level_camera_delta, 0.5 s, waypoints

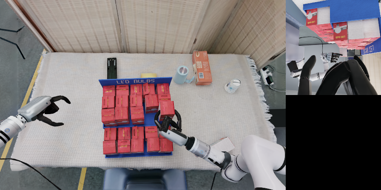R 103 627 193, -3 37 93, -100 0 -3, 56, tips -35 89 124, -48 136 136, -41 83 78, -53 81 63, -67 76 50. L -318 604 179, 86 50 -11, 13 -2 99, 81, tips 33 78 133, 49 145 142, 41 79 82, 51 81 63, 66 81 50. Camera 872, 0 92 40, 100 0 0

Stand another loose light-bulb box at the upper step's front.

R500556502500500499492t500499501i500500500r500500500l500500500 L500501500500500500507t500501500i500499500
